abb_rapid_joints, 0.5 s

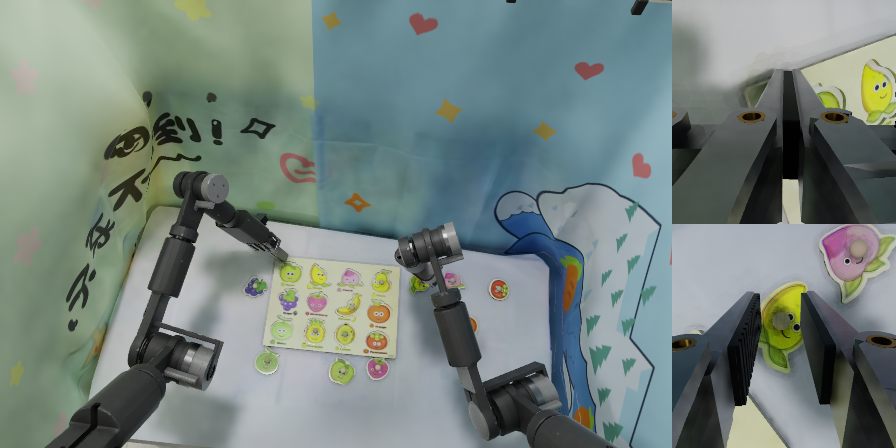R joints -56 107 71 -81 -23 105 53, 579 -145 53, 31 -22 -92, -60 -80 -1, 22. L joints -131 -98 101 -64 -31 97 -4, 615 189 24, 0 -50 -87, -26 -84 48, 0. Camera -11 32 1316, 49 2 -87, 7 -100 1
T_ROB_R: MoveAbsJ [-55.6,106.9,71.4,-80.5,-22.6,105.2,53.4], vmax, fine, tool0;
T_ROB_R: g_MoveTo 22.0;
T_ROB_L: MoveAbsJ [-131.5,-97.7,100.7,-64.0,-30.9,97.1,-4.4], vmax, fine, tool0;
T_ROB_L: g_MoveTo 0.0;

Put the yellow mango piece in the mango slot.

T_ROB_R: MoveAbsJ [-57.4,105.7,70.6,-78.0,-21.6,101.1,55.2], vmax, fine, tool0;
T_ROB_R: g_MoveTo 24.0;
